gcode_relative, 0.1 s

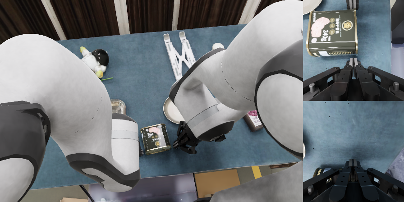R 255 -131 29, -6 45 -89, -99 -10 1, 1. L 239 14 28, 9 -45 -89, -99 -11 -5, 1. Camera 4 -16 824, 49 -4 -87, -10 -100 -1

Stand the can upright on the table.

T1 G91 G1 X-0.2 Y1.3 Z-0.5 A0.0 B0.0 C0.0 S0.0
T2 G91 G1 X0.2 Y-1.2 Z-0.2 A0.0 B0.0 C0.0 S0.4
